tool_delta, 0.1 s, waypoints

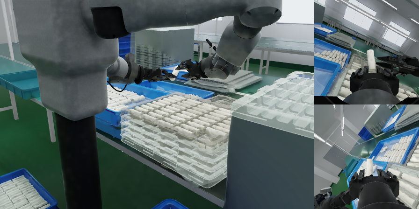R 101 275 1209, -49 29 82, 67 73 14, 45. L 72 299 1212, 82 23 53, 57 -45 -69, 26. Camera 567, 0 33 94, 100 0 0

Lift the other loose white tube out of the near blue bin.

R501498527500496499487 L500500500500500500482
